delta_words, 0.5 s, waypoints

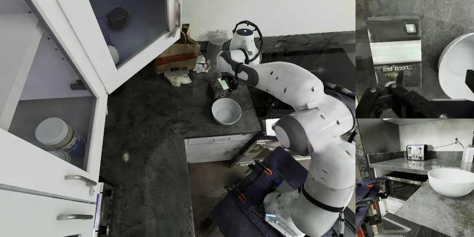R 280 888 665, 0 100 -6, 32 -5 -94, 88. Camera 1031, 0 89 46, 100 0 0

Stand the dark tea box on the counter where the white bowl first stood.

R left 15 down 47 away 72 tipnear 4 ccw 3 tipright 3 open 1
